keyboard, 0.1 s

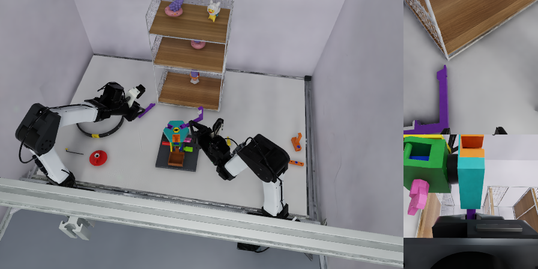R -31 1035 708, -55 -1 83, -1 -100 -2, 12. L -256 1090 827, 53 67 51, 68 1 -73, 33. Camera 1202, 1 84 54, 100 -1 0

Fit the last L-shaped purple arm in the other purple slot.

R> w1 x12 L> a3 f5 w3 q1
